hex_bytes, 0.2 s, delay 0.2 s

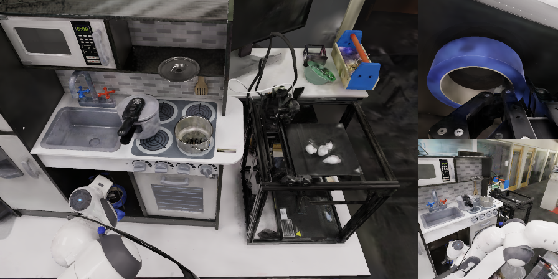R -448 1133 615, -14 86 48, -96 0 -27, 17. Camera 1249, 1 77 64, 100 -1 0

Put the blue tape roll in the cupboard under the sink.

8287FD83F800800800FF7
